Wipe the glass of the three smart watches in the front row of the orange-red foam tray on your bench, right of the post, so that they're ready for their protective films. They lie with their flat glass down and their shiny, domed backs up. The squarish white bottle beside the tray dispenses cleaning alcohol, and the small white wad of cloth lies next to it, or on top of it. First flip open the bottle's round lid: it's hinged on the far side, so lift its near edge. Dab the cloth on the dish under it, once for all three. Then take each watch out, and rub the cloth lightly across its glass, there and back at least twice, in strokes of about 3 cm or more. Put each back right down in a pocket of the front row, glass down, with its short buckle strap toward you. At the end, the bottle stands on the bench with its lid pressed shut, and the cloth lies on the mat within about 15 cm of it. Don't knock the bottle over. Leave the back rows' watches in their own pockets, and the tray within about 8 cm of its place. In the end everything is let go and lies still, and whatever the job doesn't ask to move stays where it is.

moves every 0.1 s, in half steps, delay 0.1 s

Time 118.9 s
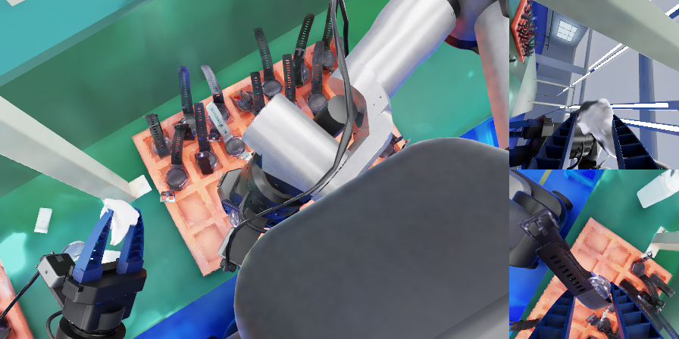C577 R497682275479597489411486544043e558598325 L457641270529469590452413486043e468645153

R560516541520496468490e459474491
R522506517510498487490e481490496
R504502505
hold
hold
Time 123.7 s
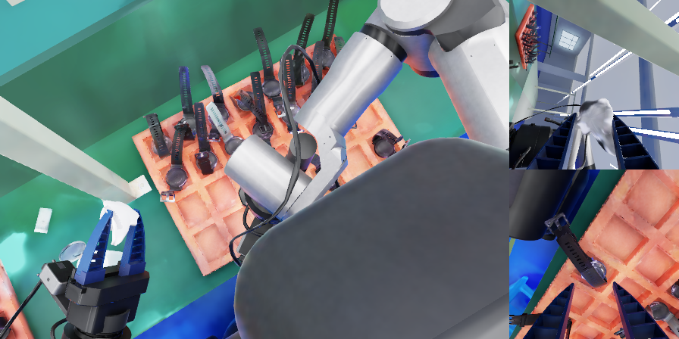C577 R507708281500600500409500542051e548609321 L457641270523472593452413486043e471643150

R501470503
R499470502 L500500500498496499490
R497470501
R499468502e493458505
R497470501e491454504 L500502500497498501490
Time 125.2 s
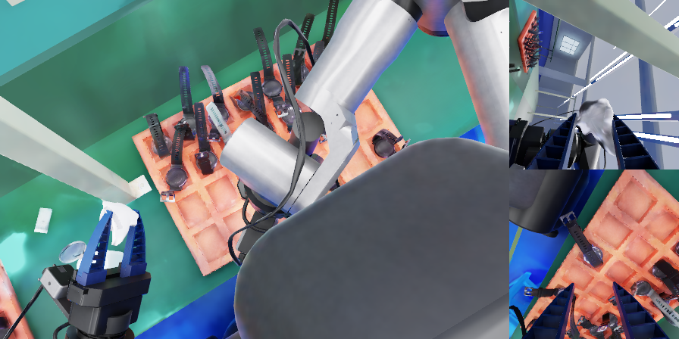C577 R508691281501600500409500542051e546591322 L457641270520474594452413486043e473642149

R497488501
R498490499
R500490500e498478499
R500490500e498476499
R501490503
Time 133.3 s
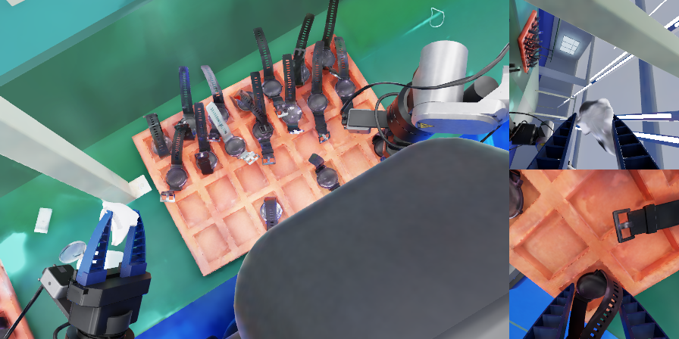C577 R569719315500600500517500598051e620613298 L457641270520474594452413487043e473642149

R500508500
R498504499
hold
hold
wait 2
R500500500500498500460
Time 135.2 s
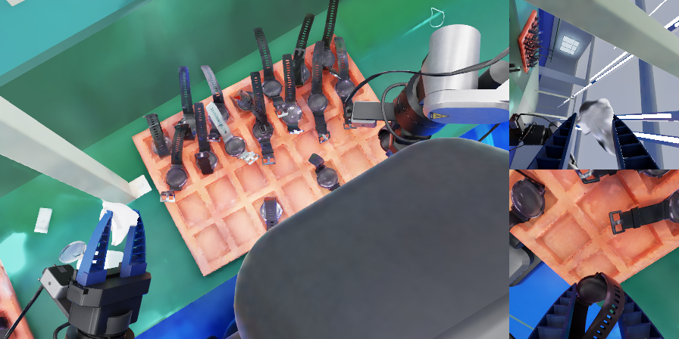C577 R568703314500600499517501598044e621600300 L457641270520474594452413487043e473642149

R502398504
R502400505
R502442505
R502482505
hold
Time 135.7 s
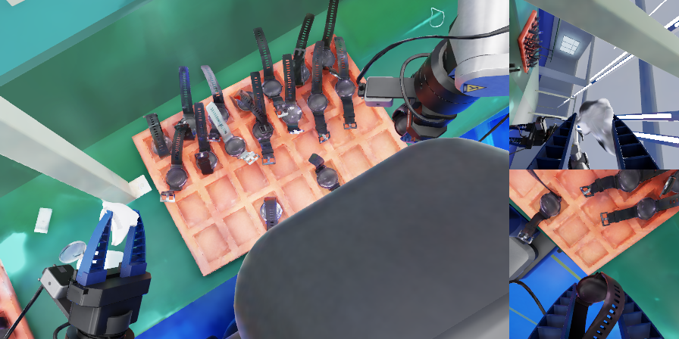C577 R569686315500600500517500599044e621582301 L457641270520474594452413487043e473642149

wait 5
R482502499502496505490e500506500
R434504499505488519490e499530506
R368502494507476536490e494562515
R307488483510462552490e481588526
R260460465513452562490e460602537
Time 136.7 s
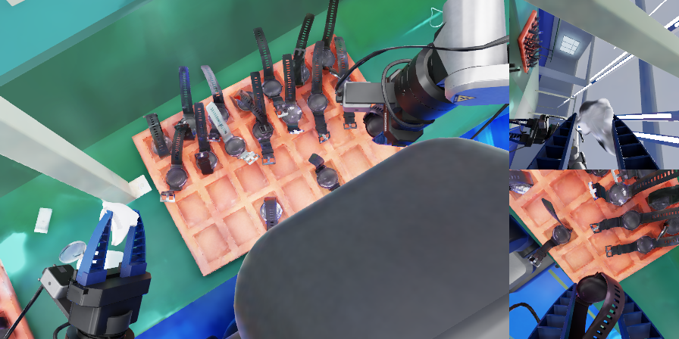C577 R544685314476597504501496600044e617592304 L457641270520474594452413487043e473642149

R234426437516444569490e434606548
R232392406519436573490e409598552
R255368373520434571490e388582552
R298358354521436565490e379562547
R351366349518442554490e385542536
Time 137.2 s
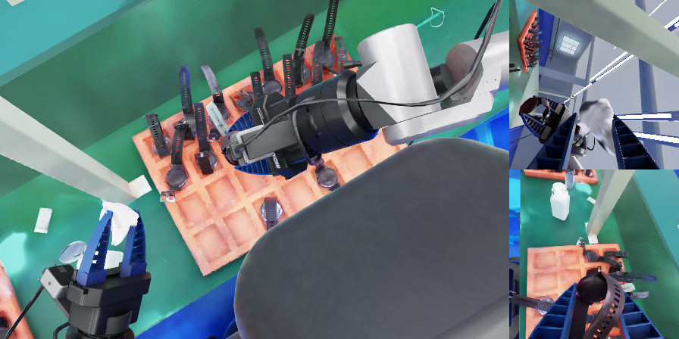C577 R486661293428569492462470588044e601613314 L457641270520474594452413487043e473642149

R404392370513456542490e406524525
R449434416509472526490e442510513
R484476463504488509490e476504505
R495496493
hold
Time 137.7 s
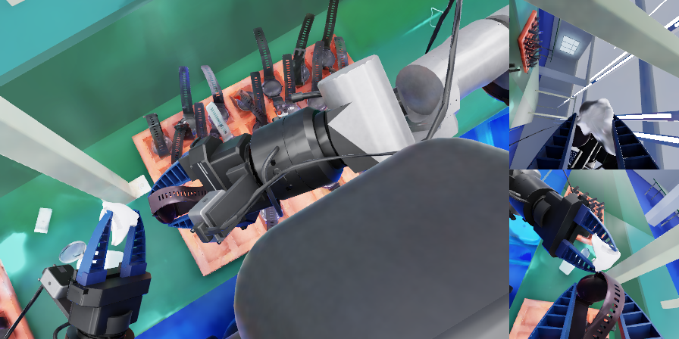C577 R468642272417550476450451572044e584618318 L457641270520474594452413487043e473642149

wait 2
R497504498
R495506497
R492506498
R491506500
R489506499
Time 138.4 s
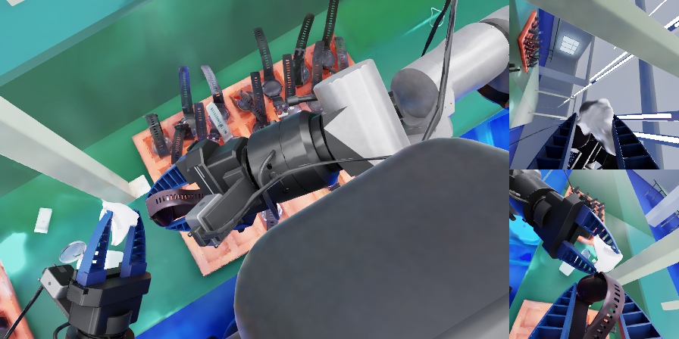C577 R466643271417550476450451572044e582620318 L457641270520474594452413487043e473642149

R490506497
R492506498
R492506498
R491506500
R490506497
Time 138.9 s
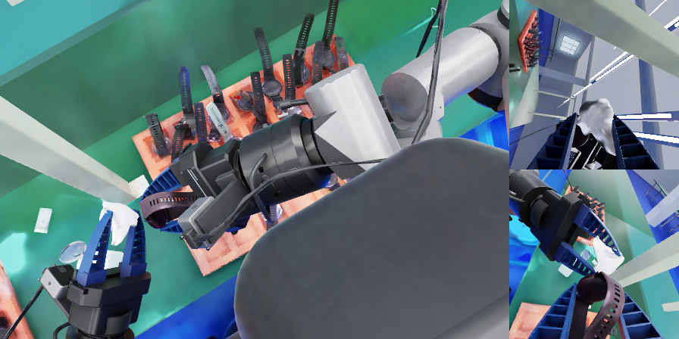C577 R465644270417550476450451572044e580621318 L457641270520474594452413487043e473642149

R491506500
R492506498
R494504499
R496502500
R496504500
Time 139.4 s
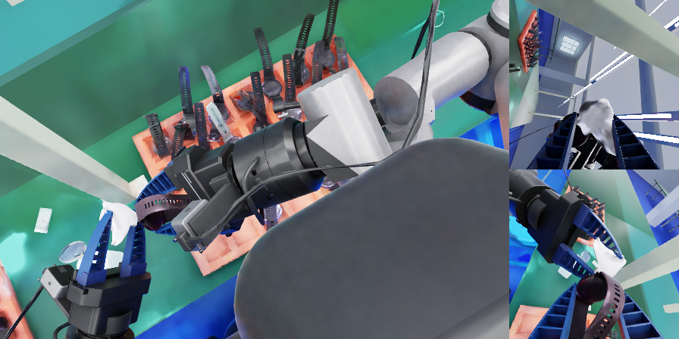C577 R463645270417550476450451572044e578623318 L457641270520474594452413487043e473642149

R494504499
R494504499
R494504499
R500500500
R500500500
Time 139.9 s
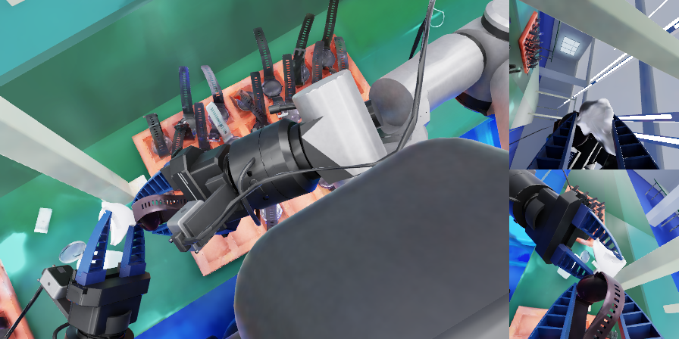C577 R462646270417550476450451572044e577623317 L456641270520475595452413487043e473642149

L502496501
hold
L506506501
L510512503
L514520503
R498496499 L518526505
R497492498 L520528505
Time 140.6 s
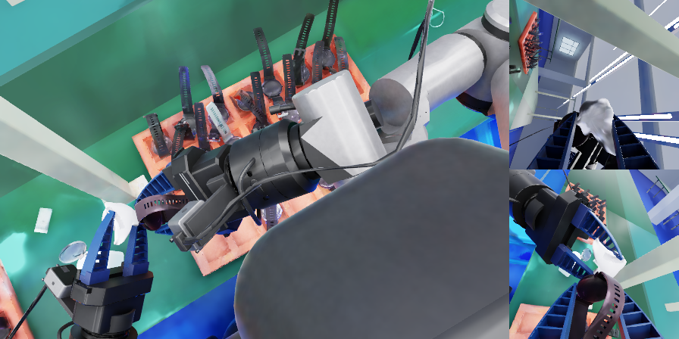C577 R462648270418551476449452572044e577623317 L457643270519474595452413486043e474643150

R494488499 L522528506
R496492500 L519526506
R496492500 L518524505
R497492498 L516520504
R497492498 L516518504
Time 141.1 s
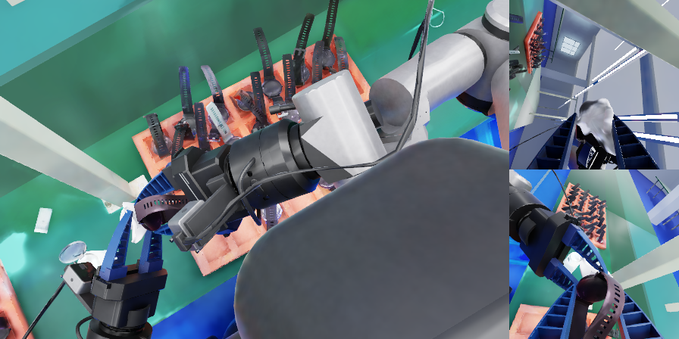C577 R462647270417551476450452572044e577623318 L461651271520475595452413487043e477645152

R497494498 L505502503
R497494498 L496488500
R497494498 L486472497
L481462494
L478454494
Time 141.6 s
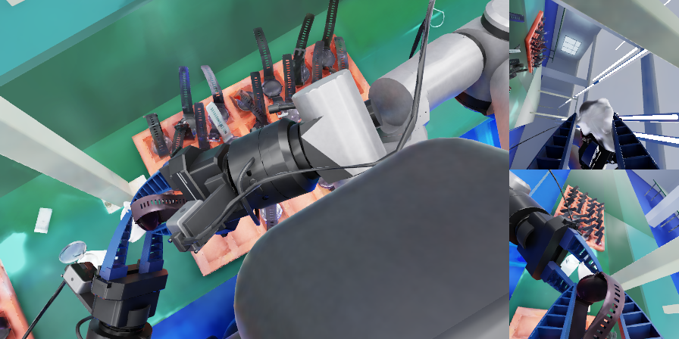C577 R461646270416549476450451572044e577623318 L460649271520475595452413488043e476644151

R502504501 L478452494
R503506502 L482460495
R503506502 L489470496
R503506502 L498492499
R502506501 L508508502
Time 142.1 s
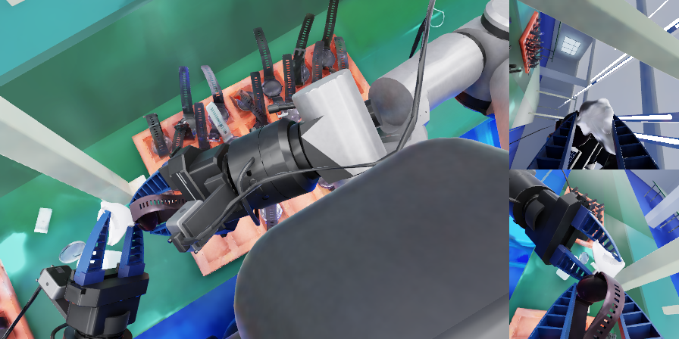C577 R461645270416549476450451571044e577623318 L456641270520475595452413487043e473642149

R502506501 L513518505
L515522506
R498496499 L518526505
R498494499 L514516503
R498496499 L514516503
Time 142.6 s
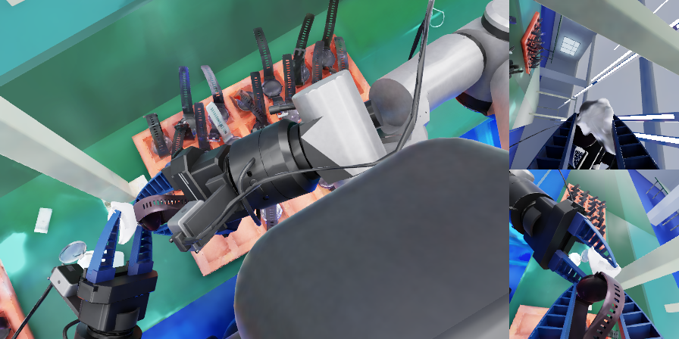C577 R462647270417551476450452572044e577623317 L458646271520475595452413487043e475643150

R498496499 L516522504
R498494499 L519526506
R497494498 L513516505
R497494498 L514514503
R497494498 L514518503
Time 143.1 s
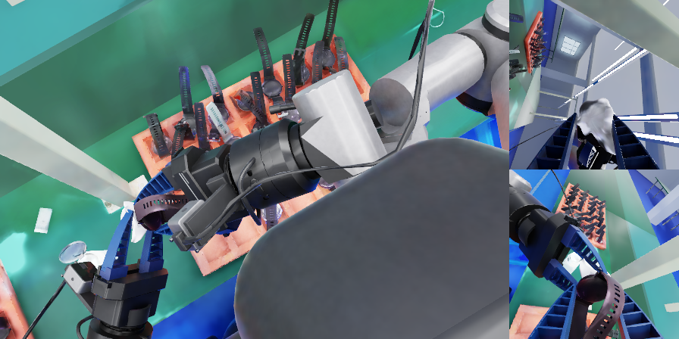C577 R462647270417551476450452572044e577623317 L461650271520475595452413487043e477645152

R498494499 L505504503
R498494499 L496488500
R498496499 L486472497
L480462495
R502506501 L476456493
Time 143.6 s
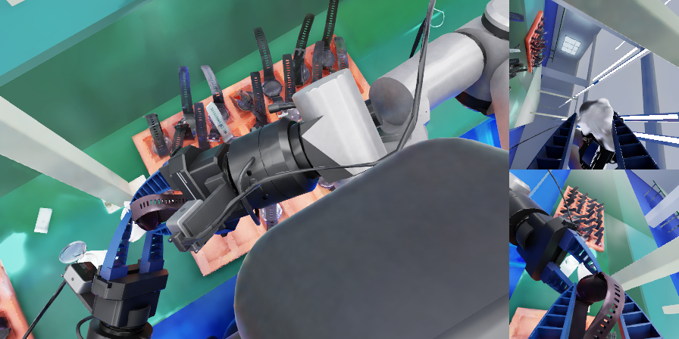C577 R461645270416549476451451572044e577623318 L460649271520475595452413488043e476644151

R504508500 L476454493
R503508502 L482462495
R503508502 L489470496
R503508502 L498492499
R503508502 L508508502
